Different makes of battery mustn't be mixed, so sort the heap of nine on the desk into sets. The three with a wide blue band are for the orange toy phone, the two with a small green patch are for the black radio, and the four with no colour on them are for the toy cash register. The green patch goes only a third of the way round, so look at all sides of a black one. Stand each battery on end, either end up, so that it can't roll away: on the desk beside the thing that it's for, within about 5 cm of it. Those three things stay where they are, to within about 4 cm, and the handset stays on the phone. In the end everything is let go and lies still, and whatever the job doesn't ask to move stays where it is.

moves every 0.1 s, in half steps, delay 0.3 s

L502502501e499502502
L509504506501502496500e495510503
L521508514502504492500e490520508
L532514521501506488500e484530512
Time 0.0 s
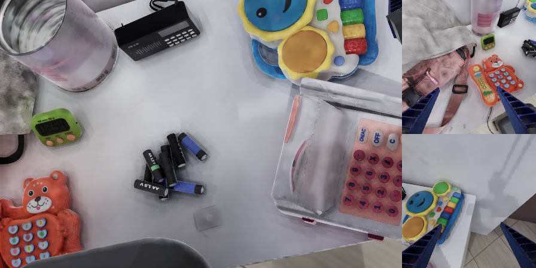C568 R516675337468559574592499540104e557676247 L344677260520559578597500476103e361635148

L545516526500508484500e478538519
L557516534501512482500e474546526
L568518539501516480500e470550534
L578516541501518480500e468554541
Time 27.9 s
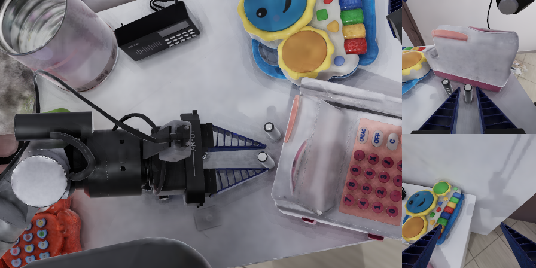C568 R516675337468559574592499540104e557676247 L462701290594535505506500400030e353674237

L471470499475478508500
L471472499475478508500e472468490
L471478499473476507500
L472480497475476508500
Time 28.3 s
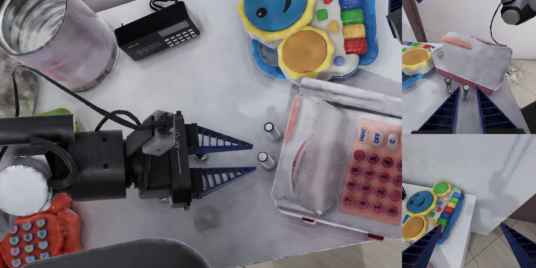C568 R516675337468559574592499540104e557676247 L459695289593537509515486402030e349670235

L482490499488486507500
L493496502
L497502503
L495502503
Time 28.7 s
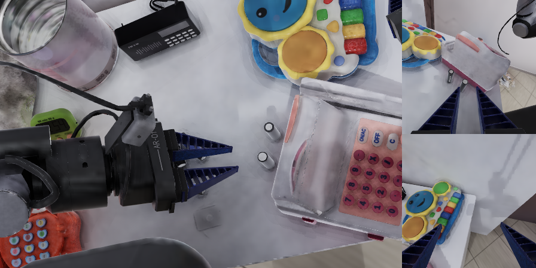C568 R516675337468559574592499540104e557676247 L454690288589543516531469410030e344664234

L495502503
L495502503
L498502501
hold
hold
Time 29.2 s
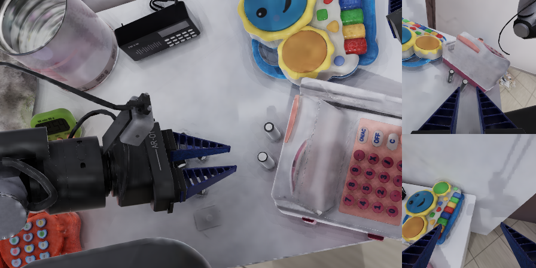C568 R516675337468559574592499540104e557676247 L454690289588544517532469410030e343663234

hold
L490506499489490503500
L482510497478478505500
L480512497474474505500
L483512493474474505500
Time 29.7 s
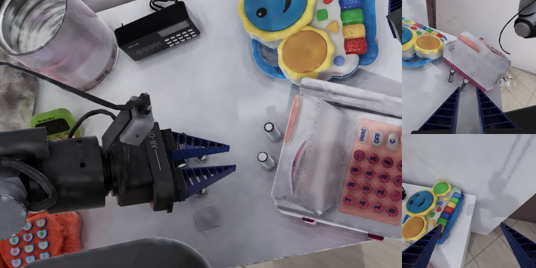C568 R516675337468559574592499540104e557676247 L453690289588545518534468411030e343662233

L483510495476474506500
L483508495476474506500
L483508495476474506500
L483510495478474506500
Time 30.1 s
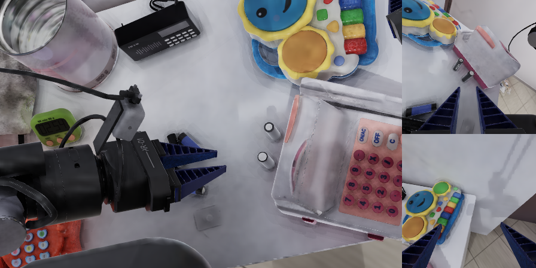C568 R516675337468559574592499540104e557676247 L449693289581552525552454427030e340658232

L485510496478474506500
L485508496476474506500
L485508496476472506500
L485508496477472508500
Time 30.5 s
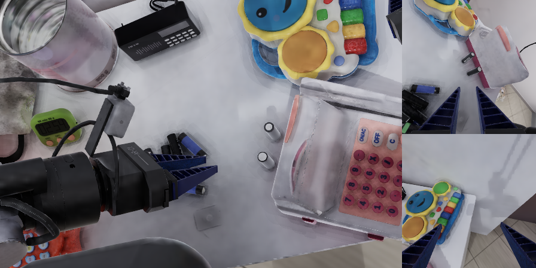C568 R516675337468559574592499540104e557676247 L444695288572562531568445452030e339654232

L485506494478474506500
L489506495478474506500
L491506495478472506500
L495506495478474505500
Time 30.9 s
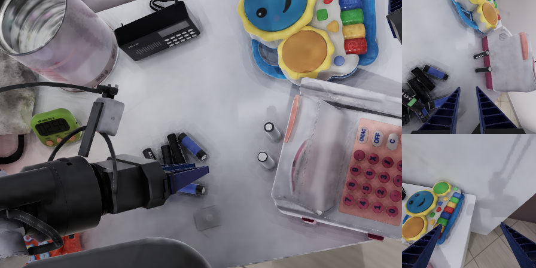C568 R516675337468559574592499540104e557676247 L440697288563570534578442475030e339653234

L495506495478474505500
L495506495478472505500
L495506495478472505500
L497506495478474505500
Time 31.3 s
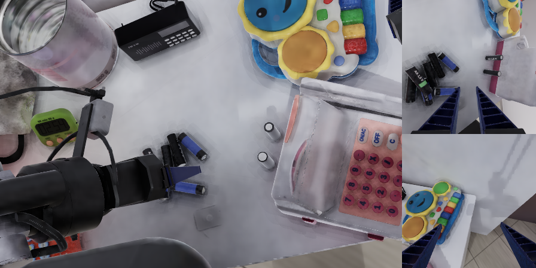C568 R516675337468559574592499540104e557676247 L437699288552579533583444502030e341652238

L503502497487486503500
L501502496487486503500
L498506493480478505500
L503504497485484502500
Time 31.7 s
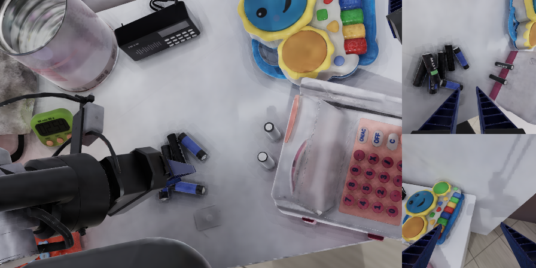C568 R516675337468559574592499540104e557676247 L434700287542585531582450527030e344651243

L503504497487486503500
L500506494482480504500
L503502495485484502500
L503502495485484502500
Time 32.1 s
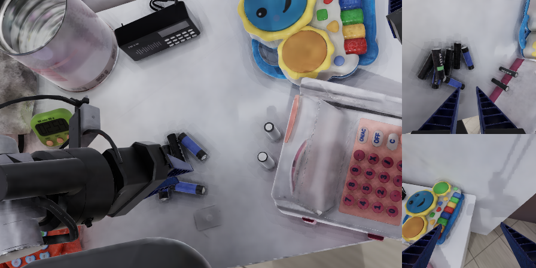C568 R516675337468559574592499540104e557676247 L433701287536589527579456543030e347651247

L502504494484480504500
L503504497484482504500
L503504495482482504500
L502504494480478505500
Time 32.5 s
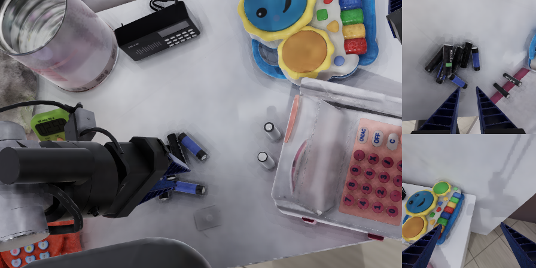C568 R516675337468559574592499540104e557676247 L431701286529593522572464559030e350650251

L503502495487484503500
L503502497485482502500
L500504494478474505500e517478521
L501502496476472506500e521472524
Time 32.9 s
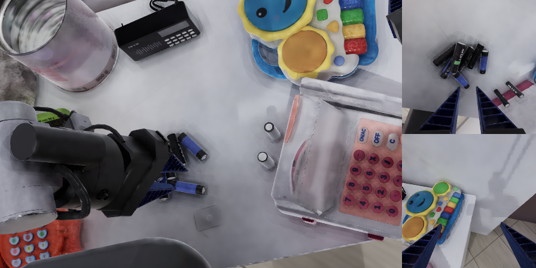C568 R516675337468559574592499540104e557676247 L430702286523596514562474574030e354649255

L501500498478472506500
L499500498477470508500
L502498494476472506500
L505498497487484503500e511478511
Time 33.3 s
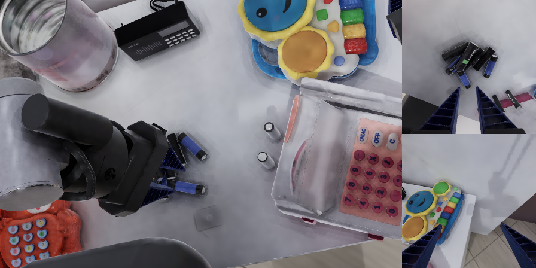C568 R516675337468559574592499540104e557676247 L429702285518598504548487587030e356646258

L506500500e503480505
hold
hold
hold
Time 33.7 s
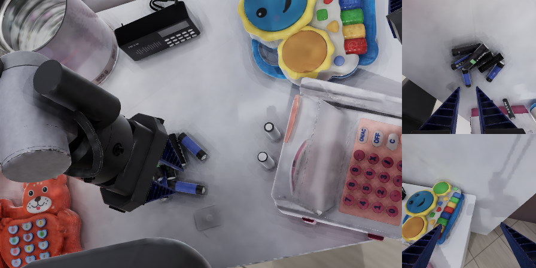C568 R516675337468559574592499540104e557676247 L429702285515599495535500594030e359644261

L497512497495496488500
L492522498492490477500
L488522499493488480500
L492520498493488481500
L494522498493488480500
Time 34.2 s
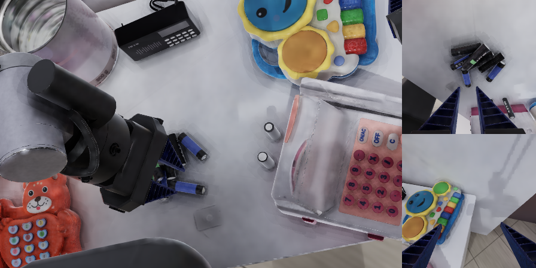C568 R516675337468559574592499540104e557676247 L429703285520598493533499594030e357644259

L492524500493488480500
L494522498497492489500
L498520499
L500516500
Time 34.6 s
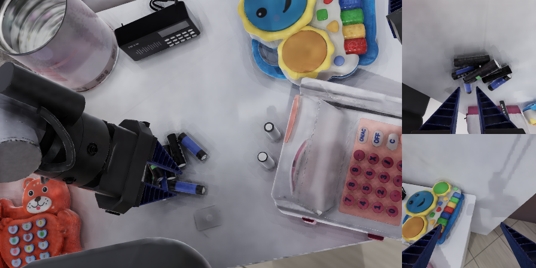C568 R516675337468559574592499540104e557676247 L428708284535593491525500597030e350649252

L501514498
L502508499498502499470
L502504499498502499470
L502504499500500500483
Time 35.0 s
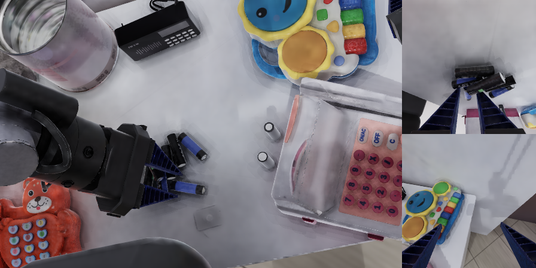C568 R516675337468559574592499540104e557676247 L427711284538592491523500597030e348651249

L505504495500502500487
L505504497500502500487
L503504497498500499487
L503492497
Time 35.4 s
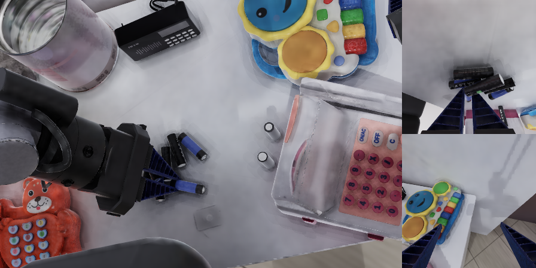C568 R516675337468559574592499540104e557676247 L427711285538592491523500597013e348651249

L503482497
L504472501513506491490
L503468503527510482490
L496472501530510479490
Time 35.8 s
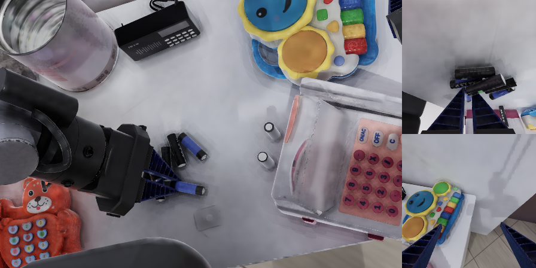C568 R516675337468559574592499540104e557676247 L427711284538592491523501597013e348651248

L496472501530510479490
L494474500530510479490
L494474498530512481490
L492476498530512481490
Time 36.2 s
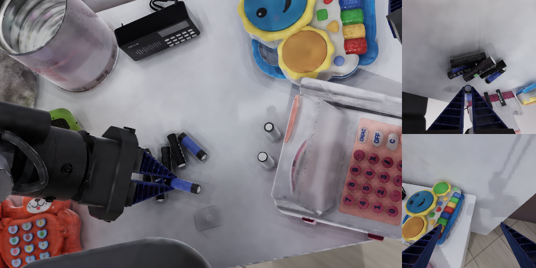C568 R516675337468559574592499540104e557676247 L427704285550586505529477593013e341649239

L492474500530512481490
L487478501529512483490
L487478503531512483490
L485480502531512485490
